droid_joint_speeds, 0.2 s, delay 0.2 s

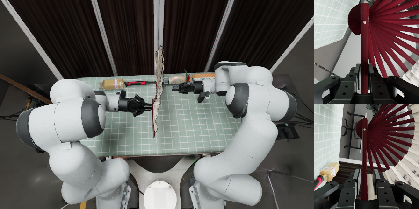R joints -25 28 15 -121 74 90 68, 517 -86 217, -5 100 -2, -16 1 99, 20. L joints 23 4 -14 -149 -76 91 -11, 380 64 239, -3 -99 -12, 47 -12 87, 11. Camera -114 20 1116, 50 0 -86, 0 -100 0

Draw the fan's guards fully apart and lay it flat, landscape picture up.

[-0.14, 0.00, -0.11, 0.14, -0.15, -0.21, 0.08, 0.77, -0.01, 0.03, 0.00, 0.27, 0.44, 0.07, -0.19, 1.00]
